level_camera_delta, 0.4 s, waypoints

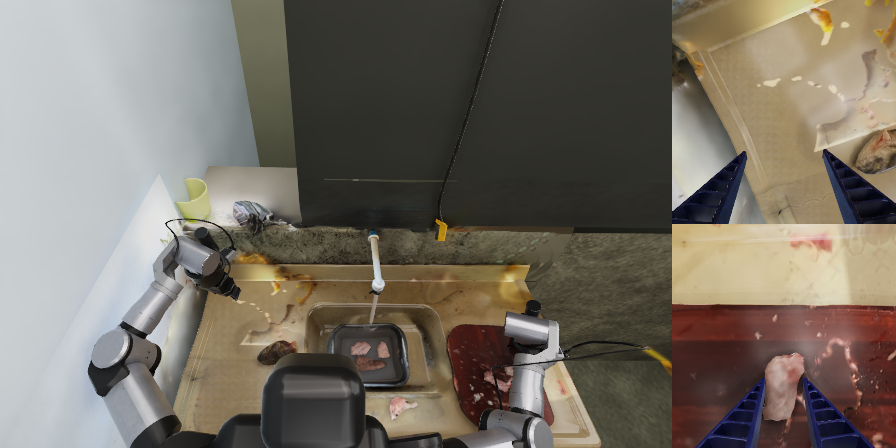R 607 1083 401, 34 94 -2, -2 -1 -100, 36. L -341 954 591, 7 97 23, 95 1 -32, 76. Camera 1123, 1 72 69, 100 -2 0

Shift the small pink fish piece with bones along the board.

R470457495504542508511 L500500500501501499499
